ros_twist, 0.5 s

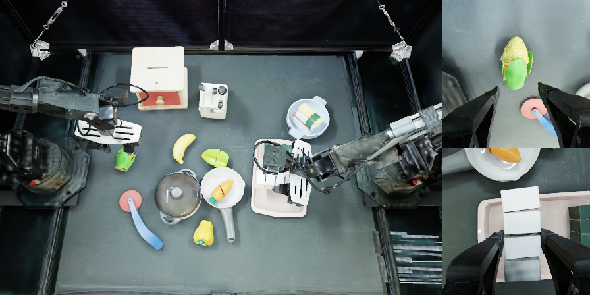R -44 -139 87, 7 46 -89, 99 -16 -1, 37. L 39 270 86, 0 0 -100, -11 -99 0, 46. Camera -303 7 900, 40 -1 -92, 0 -100 1

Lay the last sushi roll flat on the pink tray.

right_twist: {linear: {x: -0.034, y: -0.019, z: 0.005}, angular: {x: 0.07, y: 0.01, z: -0.01}}
right_gripper: {position: 0.026}
left_twist: {linear: {x: 0.000, y: 0.000, z: 0.000}, angular: {x: 0.00, y: 0.00, z: 0.00}}
left_gripper: {position: 0.046}
